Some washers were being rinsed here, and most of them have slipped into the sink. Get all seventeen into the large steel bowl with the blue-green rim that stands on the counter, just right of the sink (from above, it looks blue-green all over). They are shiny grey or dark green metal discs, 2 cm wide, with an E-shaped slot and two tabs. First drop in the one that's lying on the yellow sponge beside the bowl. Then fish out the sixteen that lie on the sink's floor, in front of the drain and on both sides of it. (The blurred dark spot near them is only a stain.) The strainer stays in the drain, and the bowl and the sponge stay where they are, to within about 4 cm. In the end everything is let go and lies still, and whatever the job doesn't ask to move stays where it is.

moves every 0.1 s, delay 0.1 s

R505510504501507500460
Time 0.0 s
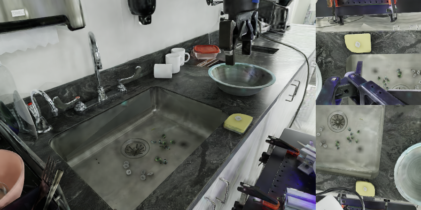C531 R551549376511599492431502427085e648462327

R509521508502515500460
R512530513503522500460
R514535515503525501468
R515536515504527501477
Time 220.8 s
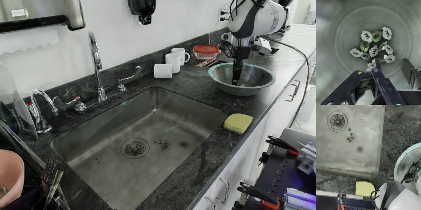C531 R579598452499600500468500405035e614460365

R458427476499496499500
R455444472500496498500
R458463472500496497500
R463483474500496496500
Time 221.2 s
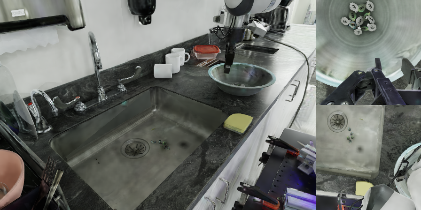C531 R566582447497600500473499404035e619458357

R466495477499496496500
R466502479499496496500
R465506481499496496500
R463510482500496496500
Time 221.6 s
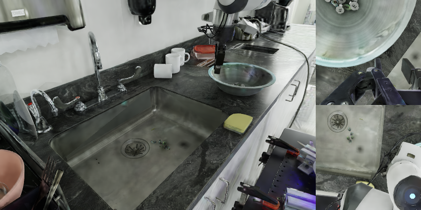C531 R553581438497600500480499402035e618458355

R461513484500496497500
R460517485500497497500
R460519486500497498500
R460522487500497498500
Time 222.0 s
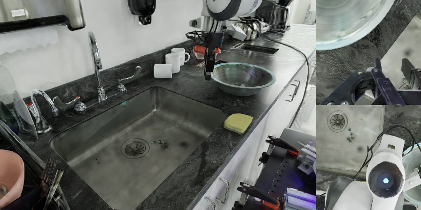C531 R544584432499600500485499401035e614459356

R459523487500497499500
R459525487500497499500
R459526487500497499500
R460527487500497499500
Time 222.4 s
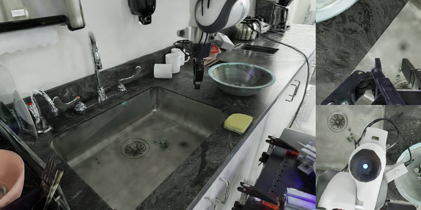C531 R534591427499600500491500400035e606461360

R460528488500497499500
R461529488500497499500
R461530488500497499500
R462532488500497499500
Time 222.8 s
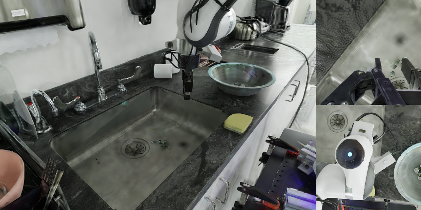C531 R524599422499600499497499400035e598464364

R462533489500497499500
R463534489500497499500
R464535489501497499500
R465536490501497499500
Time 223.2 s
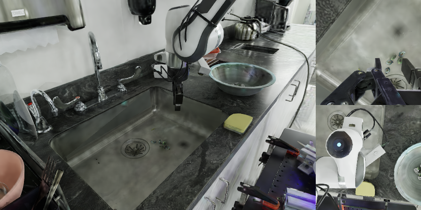C531 R514609418499600499502499400035e589469367

R466537490501497499500
R467539492501496498500
R468540493501496498500
R476529497502498498500
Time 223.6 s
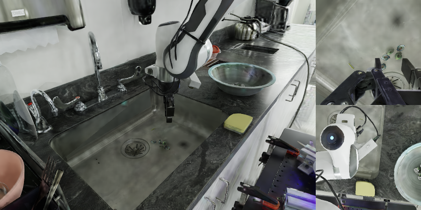C531 R506619413499600498507498400035e581475371

R479528499502498499500
R482525500502497499500
R484524500502497499500
R487518501503497498500
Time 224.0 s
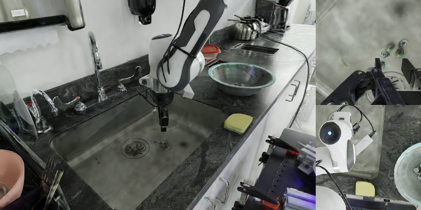C531 R501628411499600497510497400035e574481373

R490517502503497498500
R491515502503497498500
R493514503503498498500
R494513503503498498500
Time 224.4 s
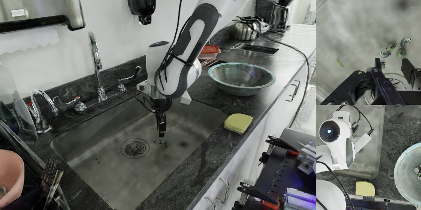C531 R499633410499600497512498401035e571484374

R494512503503498499500
R494512503503498499500
R494511503503498498500
R494510503502497498500
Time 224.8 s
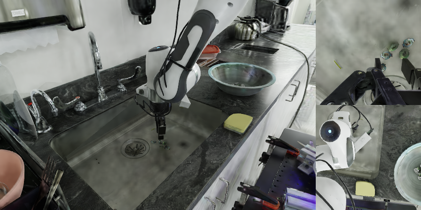C531 R498637410499600498512498401035e569487375

R494507503502498498500
R495505503502498499500
R496503503503498499500
R497501503503498499500
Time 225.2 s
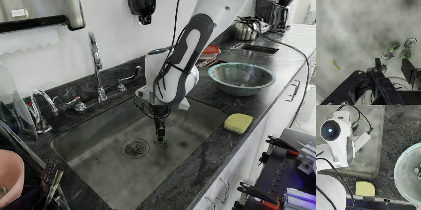C531 R498638410499600497513498401035e568488376

R497501503502498498500
R498501503502498498500
R498501502
hold
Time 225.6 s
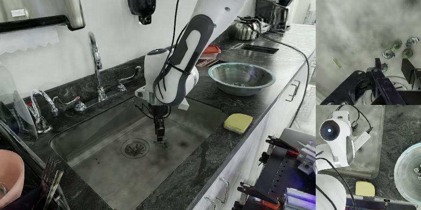C531 R497638410499600499515499401035e568489376

hold
R502500502
R503499502
R502499501
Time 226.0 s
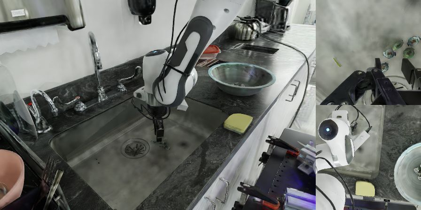C531 R497639411500600500515500401035e567489375

hold
hold
hold
hold
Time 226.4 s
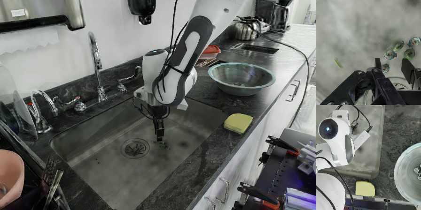C531 R497639411500600499514499401035e567489375

R501503500500501500500
R501507500500502500500
R501510500500503500500
R500512500500503500500
R498513500
R497513501
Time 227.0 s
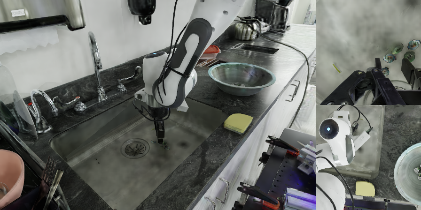C531 R498641411502600499512499401035e567490376

R496511501
R496508502
R496506502
R496503502
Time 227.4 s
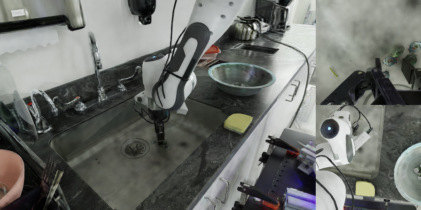C531 R498643410503600499511498401035e565492376

R496502502
R496502502
R496502502
R497502501
R498502501
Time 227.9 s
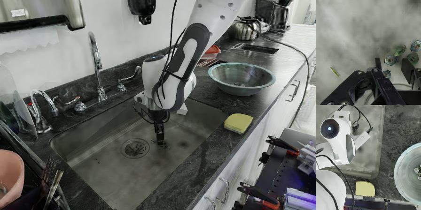C531 R497643411502600499511499401035e565492376

hold
hold
hold
hold
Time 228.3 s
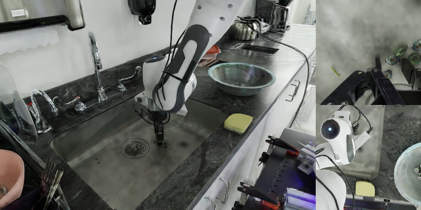C531 R497644411501600500511500401035e565493376

hold
R500499499500500500465
R500500499500500500465
R500499499500500500468
R500500499500500500478
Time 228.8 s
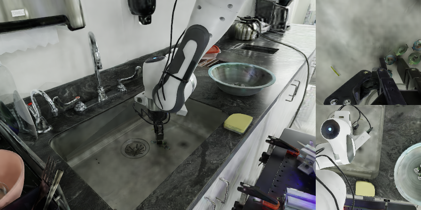C531 R497644411501600500511500401021e565493376

R500499499500501500480
R501499500500501500480
R501499500500500500480
R501499500
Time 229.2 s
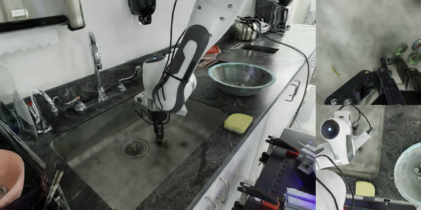C531 R497644411501600500511500401020e565492376

R500499499
R500499499
hold
R501484500
R501470500
R508447503500504500490
R517428504499507500490
R533419507499510499490
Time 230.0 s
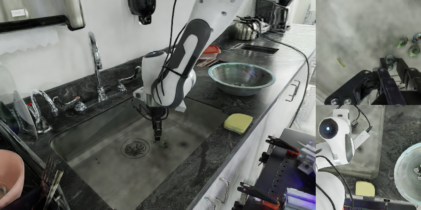C531 R495638412499600501510501400020e568489375

R533437503498508498490
R542439505498509498490
R549443507498510498490
R556440511498511498490
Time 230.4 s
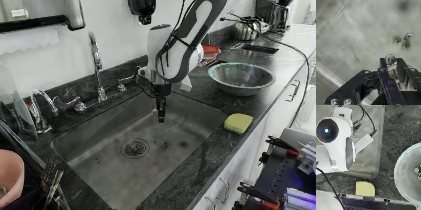C531 R502617417498600501500501400020e580475370

R563437515498512498490
R567436517498512498490
R552453509499508498490
R553457509499508499490
